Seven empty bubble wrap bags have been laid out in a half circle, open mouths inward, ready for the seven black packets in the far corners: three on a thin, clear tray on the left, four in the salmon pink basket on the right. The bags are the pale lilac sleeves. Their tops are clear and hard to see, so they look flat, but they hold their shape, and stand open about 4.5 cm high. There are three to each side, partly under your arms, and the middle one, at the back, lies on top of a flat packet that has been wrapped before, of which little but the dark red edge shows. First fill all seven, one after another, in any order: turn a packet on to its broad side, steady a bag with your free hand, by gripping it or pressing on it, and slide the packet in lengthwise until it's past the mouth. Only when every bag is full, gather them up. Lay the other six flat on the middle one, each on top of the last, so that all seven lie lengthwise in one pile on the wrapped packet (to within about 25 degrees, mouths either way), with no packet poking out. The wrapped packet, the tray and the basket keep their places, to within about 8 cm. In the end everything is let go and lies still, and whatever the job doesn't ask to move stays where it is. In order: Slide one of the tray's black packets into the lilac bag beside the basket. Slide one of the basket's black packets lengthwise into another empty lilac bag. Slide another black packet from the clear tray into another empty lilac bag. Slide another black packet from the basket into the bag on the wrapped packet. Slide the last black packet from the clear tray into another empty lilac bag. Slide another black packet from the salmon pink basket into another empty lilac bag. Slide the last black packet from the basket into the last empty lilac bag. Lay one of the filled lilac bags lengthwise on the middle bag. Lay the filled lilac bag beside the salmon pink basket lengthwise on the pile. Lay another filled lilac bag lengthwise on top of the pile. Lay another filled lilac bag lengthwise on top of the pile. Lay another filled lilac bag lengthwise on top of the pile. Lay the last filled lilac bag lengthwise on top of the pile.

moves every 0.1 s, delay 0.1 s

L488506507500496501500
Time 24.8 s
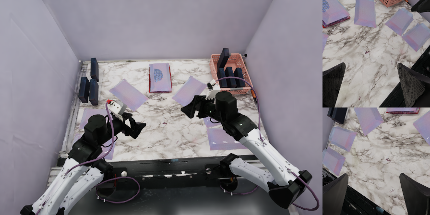C561 R534679350440542568577551537086 L477675334569522569572473436086

L476513513501492503500
L466518519501489504500
L462521519502489505500
L465520517502491505500
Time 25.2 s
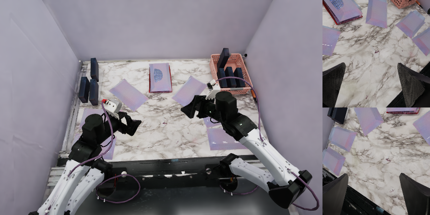C561 R534679350440542568577551537086 L469679338560524577580474446086

L467519516503493505500
R504507513498500496500 L469516516504494505493
R507513526497501493500 L469513517505494505493
R511519538496501490500 L470511519506494506494
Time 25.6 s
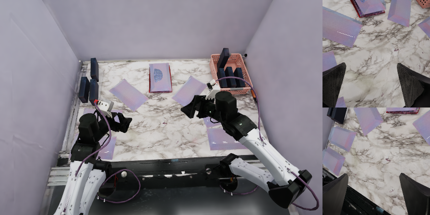C561 R535680351441544568578551536086 L457687344547528584588477459083

R508508530498499492500 L480506515506497505500
R507501529500497493500 L479508516505497505493
R506495531502496493500 L476508518506496505494
R508499539501497491500 L468511521506493505495
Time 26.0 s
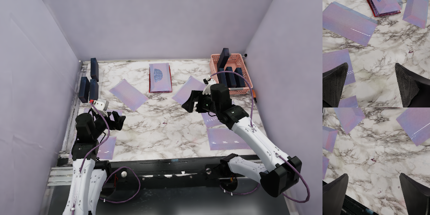C561 R538688361448555565584545530086 L448691348538529588592480466076

R506502531500497493500 L476508517505495504500
R507505530499497492500 L477507517506496505494
R508504531500497492500 L475504519507495506494
R510503540500498490500 L467508522507492506500
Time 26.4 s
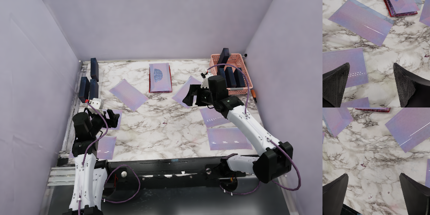C561 R540693371453562563588538528086 L440697352529531591595483475070

R508502532500498493500 L474506518506494505500
R510505531499498492481 L473505518506494506494
R512505533499499491481 L470503520507493507494
R513506542499499489486 L462506523508490508500
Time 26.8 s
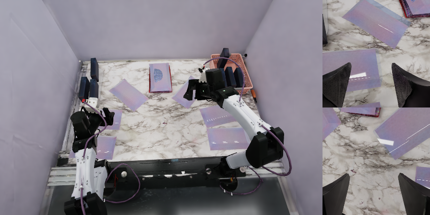C561 R543697380458568560591532528075 L432702357521531593597486483065

R511505534499499491500 L469505518506492507500
R513508532498499490484 L468505518507491507494
R515508533498500489484 L465501520508490508494
R516508542498500488488 L458502523509487509495
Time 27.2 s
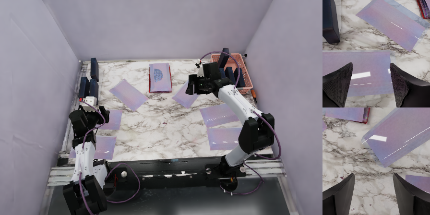C561 R545702390464574557593525527058 L424707361513532594599488491060

R515507533499501490500 L466501518507490508500
R516510530497501489484 L466503518507490508500
R517510531497501489484 L464501518508489509500
R517507539498500488488 L459500522509488509500
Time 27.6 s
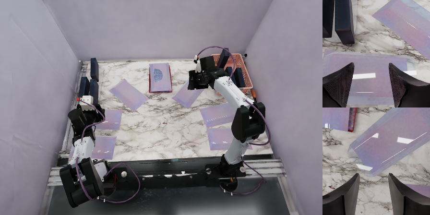C561 R547706400471579554595517526042 L416712366503533595600492500057

R516508533498500490500 L465500518507489508500
R517510524497501490495 L472498517507492507500
R515506519497501492495 L478490518509494508500
R513502520498500493500 L480492519509495507500
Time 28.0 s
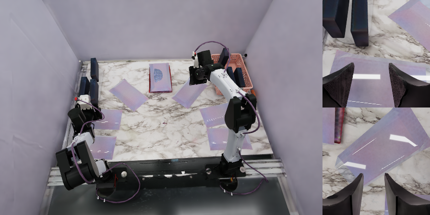C561 R550711410478583552596509525033 L408718371494533594599494508057

R513501519499500493500 L482493518507496506500
R513502515498500494500 L484489517508497506500
R512502511498501494500 L486485517508498506500
R510501511499501495500 L487482517509498506500
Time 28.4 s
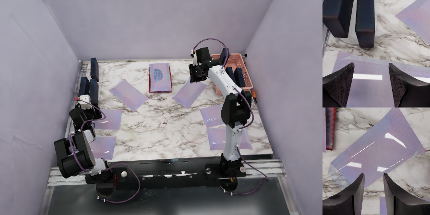C561 R551712415483585551597505525031 L406723373491533594599495511057

R510500510499501496500 L487482517508498506500
R510500510499500496500 L488483517508498506500
R510499511499500496500 L488484517508498506500
R509498509499500497500 L490484515507499505500
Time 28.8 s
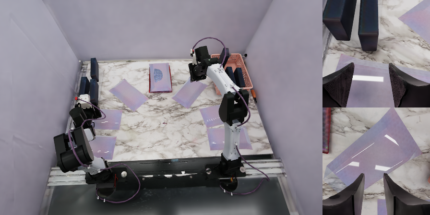C561 R552714418485586549597502525031 L404724375489532594599496513057

R509498505 L492482513507499505500
R508497502 L493481511507500505500
R508496502 L494482510507500505500
R507496503 L494482510506500504500
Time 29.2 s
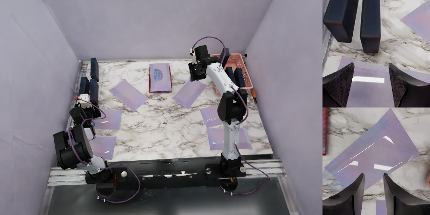C561 R552714419486586548597501525031 L403724376488531594599497513057

R507495503 L494483510506500504500
R506496503 L495485508505500504500
R504498502 L497490506504500503500
L498496502
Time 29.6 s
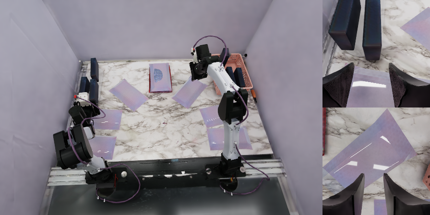C561 R554713420487586549597500525031 L402720378488526596599499513057

hold
hold
hold
hold
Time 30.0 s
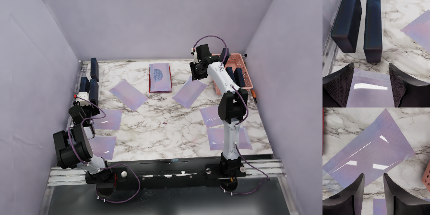C561 R555713420488587549597500525031 L402720379487525596599500513057

hold
L498504509500499499500
L496507519501498499500
L496512527
L496514529
L499507520
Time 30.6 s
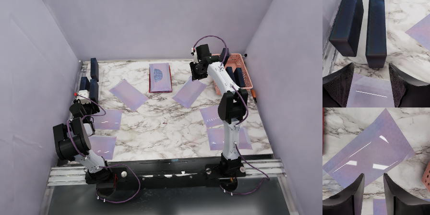C561 R555713420488587549597500525031 L400723384486526595599501514057

L498503518503499499500
L498500516503499499500
L498502518
L500503513
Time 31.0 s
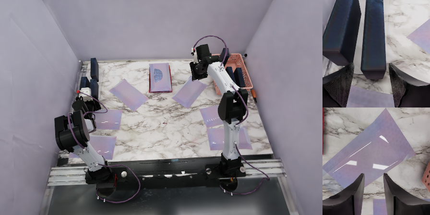C561 R555713420488587549597500525031 L400726390486525596599502514057

L501504510
L502502509
L501502510
L501503509
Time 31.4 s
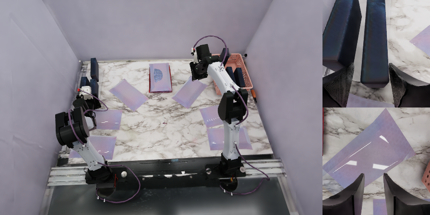C561 R555713420488587549597500525031 L399727394486525596599502514057

L501503508500500498500
L501503509
L501503507
L502504504
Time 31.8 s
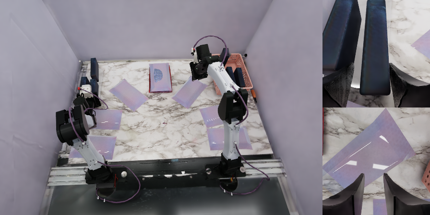C561 R555713420488587549597500525031 L398728396486524596599502514057

L503504501
L503502500
L503501500
L502501500
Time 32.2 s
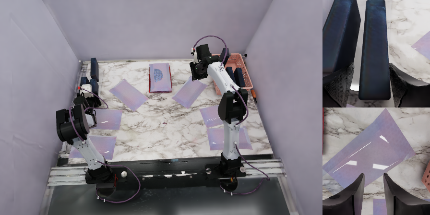C561 R555713420488587549597500525031 L398728397486525596599502514057

hold
hold
hold
L500501499499500500460
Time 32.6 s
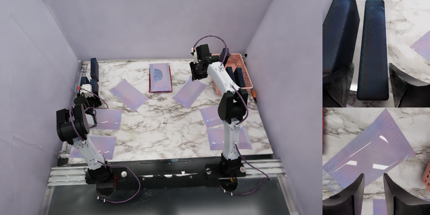C561 R555713420488587549597500525031 L399728397486525596599500514057

L500501499499500500460
L500501499499500500460
L500501499499500500466
L501501499499501500466
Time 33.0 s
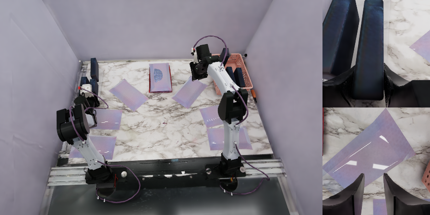C561 R555713420488587549597500525031 L399728397486525596599500514034

L501501499499501500466
L501477497
L502454495
L501431493500500500490
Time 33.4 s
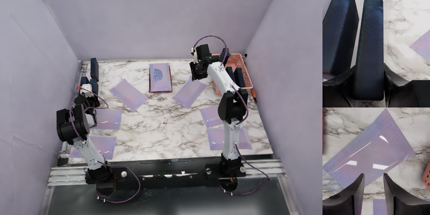C561 R555713420488587549597500525031 L399728397486527595599500514034

L501412495504500502490
L500408497505500502490
L500416494
L501450493
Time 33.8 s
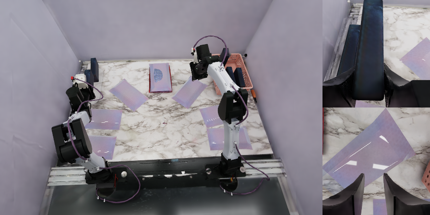C561 R555713420488587549597500525031 L400702396486523596599501514034

L501477494497501499490
L500498495497501499490
L500504497
L499496500
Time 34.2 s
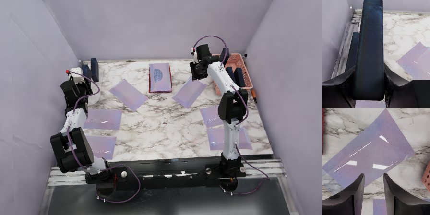C561 R555713420488587549597500525031 L400695394486527595599500515034

L498492502503501501490
L498490502504501501490
L498490502504501501490
L498491502504500501490
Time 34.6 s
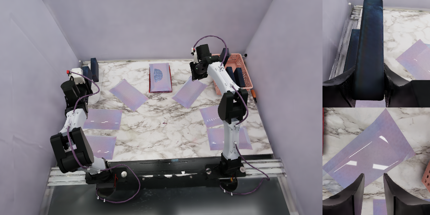C561 R555713420488586549597500525031 L400696394487528595599500514034

L498491502504500501490
L498491502503500501490
L499493502
L499495501
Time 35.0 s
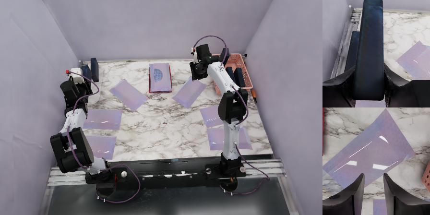C561 R555713420488586549597500525031 L400695394487526596599500514034

L500495501
L500496501
L500497501
L500498500
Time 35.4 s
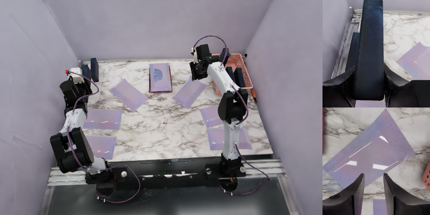C561 R555713420488586549597500525031 L400694394487525596599500514034

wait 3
L515502495500503506490
L529504490501507513490
L532505489501507514490
L539511486499509517490
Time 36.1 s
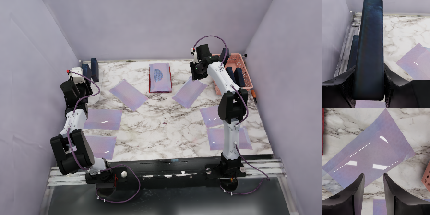C561 R555713420488586549597500525031 L403692394488522597599505511034

L537516485498508519490
L528520485497505517490
L530521483497505518490
L532520484497506520490
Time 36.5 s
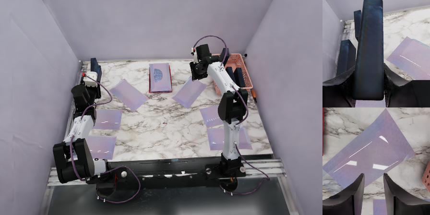C561 R555713420488586549597500525031 L416692391497519598598519499034

L528519485497505517490
L530519484498506519490
L532519483498506520490
L525520484497504518490
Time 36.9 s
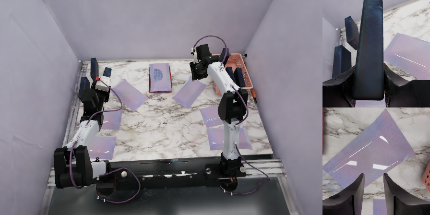C561 R555713420488586549597500525031 L427693388503518598593534491034

L529521484497505519490
L530520483498505521490
L523522484497503519490
L527523483497504520490
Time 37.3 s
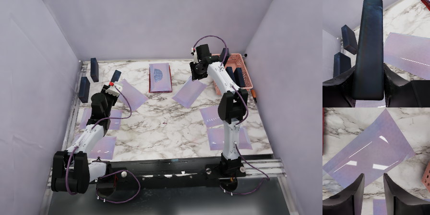C561 R555713420488586549597500525031 L438694384509517598585549483034

L528521483498505521490
L521521484497503519490
L526522483497504521490
L527522483498504522490
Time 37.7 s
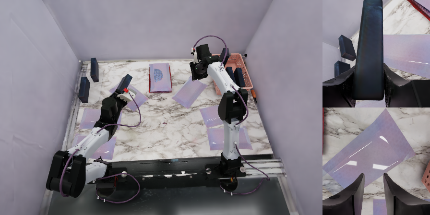C561 R555713420488586549597500525031 L450695381516518597575562476034

L521523484497502520490
L524525482497504521490
L525525483497504523490
L519526485497502521490
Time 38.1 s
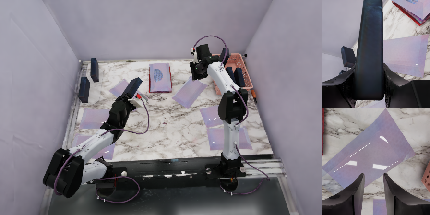C561 R555713420488586549597500525031 L461695377521518596562573472034

L524528484496504523490
L526528484496504524490
L519526486497503521490
L523524486497504523490
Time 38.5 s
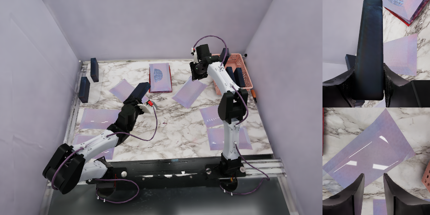C561 R555713420488586549597500525031 L471698373526522594547582468034

L526521486498505524490
L521518489499503522490
L526517488499504523490
L528517487499504524490
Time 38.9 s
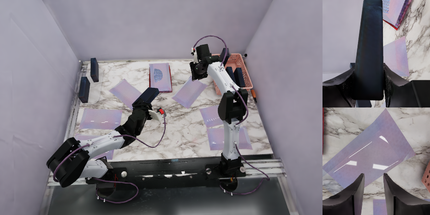C561 R555713420488586549597500525031 L481700369531526591530589465034

L522516489499503522490
R501508499 L525519487499504524490
R502516498 L526521486498505526490
R502517497 L520520489498503524490
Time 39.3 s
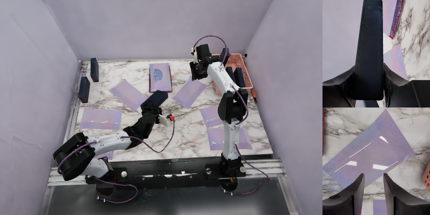C561 R554714420487586549597500525031 L492701366535528589515593465034

R502522494 L523521488499504526490
R502519496 L525522485499505527490
R502515497 L520522487499504525490
R502514497 L518533491499503524490
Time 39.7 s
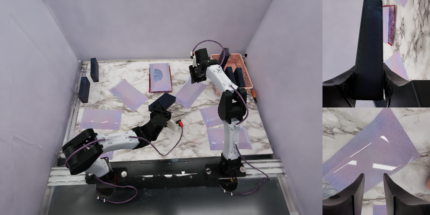C561 R555721419488587547597500525031 L503702363537533587497594466034

R502511499 L514541494499502522490
R502511499 L513547497499501521490
R502507498 L507537497500500517490
R503507498 L505527502502499511490
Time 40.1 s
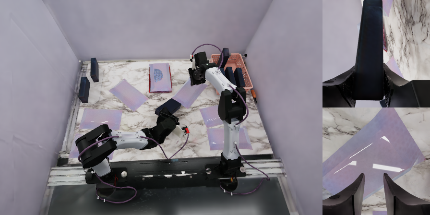C561 R555726419488587548597500525031 L510712361537541584480591464034

R503506498 L504517506503498506490
R503507497 L505517510503497504490
R503507496 L503519508502497505490
R504509494 L500519507501497505490
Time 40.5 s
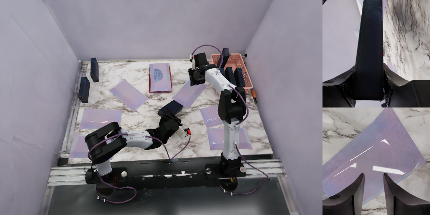C561 R554727420487586550597500525031 L514717362537541583477591465034

R504510492 L497517507501497505490
R504511491497501499500 L496515507501497505490
R505513490496501499500 L496516507501497505490
R505514489496501499500 L496517507500497506490
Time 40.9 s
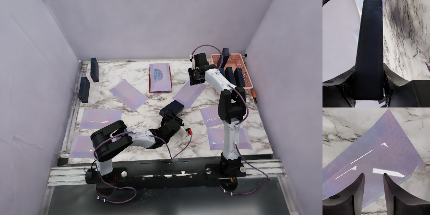C561 R554727422487584552597500525031 L516719364537540584477591466034

R505515488496500499500 L496517506500497506490
R505515488495500499500 L495515504500498506490
R505515487494500498500 L493513502500498506490
R505515487494501498500 L492512501500498506490
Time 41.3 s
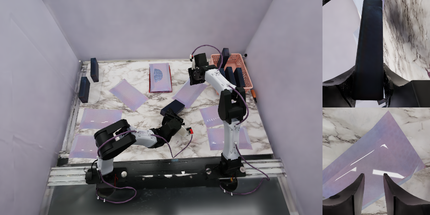C561 R554727422487584553597500524031 L517721365536540584478591466034

R505514487494501498500 L492513501500498506490
R505515487494500499500 L492513501499498506490
R505514487494500498500 L492513501499498505490
R505514487494500498500 L492509500499498504490
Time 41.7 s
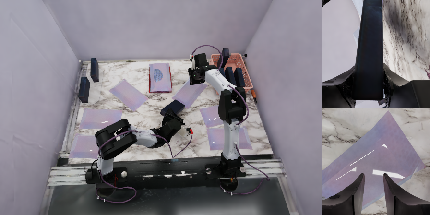C561 R554727422487583553597500524031 L517722366536540584476591467034

R505514487494500498500 L493506500500498503490
R505514487494500499500 L494504499500498503490
R505514487494500499500 L495504498500498503490
R505514487493500498500 L496504498
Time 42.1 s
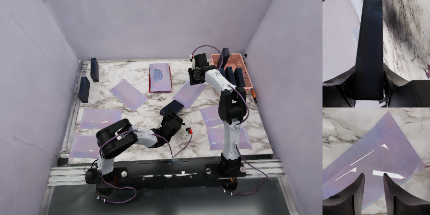C561 R554727422487583554597500524031 L516722366534541585475591467034

R505514487493501498500 L497504498
R505514487493501498500 L498504497
R505514487493500498500 L499505497
R505514487493500498500 L499504497
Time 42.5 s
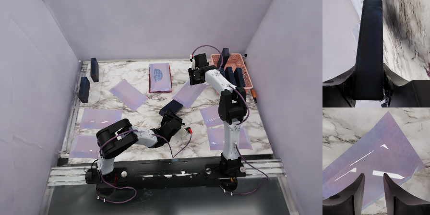C561 R554727422487583554597500524031 L515723366533541585475591467034

R505514487493500498500 L500503498
R504514487493500498500 L500503498
R505514487493500498500 L501502498
R505514487493500498500
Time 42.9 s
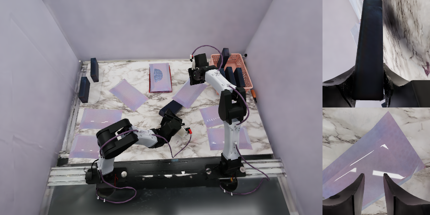C561 R554727422487583554597500524031 L515723366532541585474590466034

R505514487493500498500
R505514487493500498500
R504514487493500498500
R505514487493500498500 L505504503500503498490
R505514487493500498500 L510508507499505497490
R504514487493500498500 L512510510499504498490
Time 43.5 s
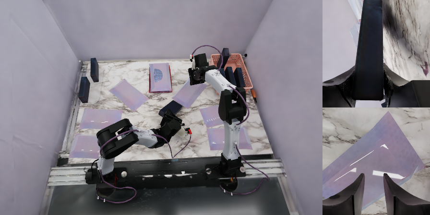C561 R554727422487583554597500524031 L515724366532542585473590466034

R505514487493500498500 L514507513499504498490
R505514487493500498500 L513505515498503500490
R505514487493500498500 L513505516497503502490
R505514487493500498500 L512498516499503500490
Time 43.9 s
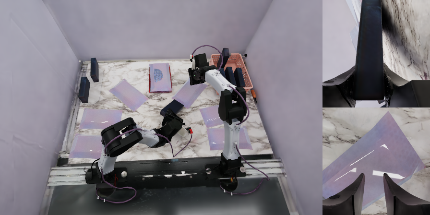C561 R554727422487583554597500524031 L516726368533540585474591467034

R504514487493500498500 L512492517501503498490
R504514487493500498500 L508491515504501496490
R505514487493500498500 L505490514507500494490
R504514487493500498500 L507493512507500493490
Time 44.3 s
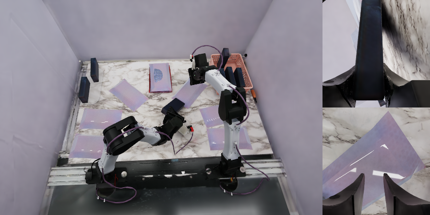C561 R554727422487583554597500524031 L518726371533540585474591468034

R504514487493500498500 L507495512506500493490
R504514487493500499500 L507496511505500494490
R504514487493500499500 L507497511505500494490
R503513488494500499500 L508499511504501495490
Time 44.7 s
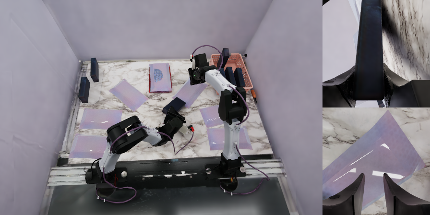C561 R554727422487583554597499524031 L520727372535535587477593471034

R503513488493500499500 L508499511503501495490
R503513488493500499500 L506498509502501497490
R503513488493500499500 L505498508
R503513488493500499500 L505497508
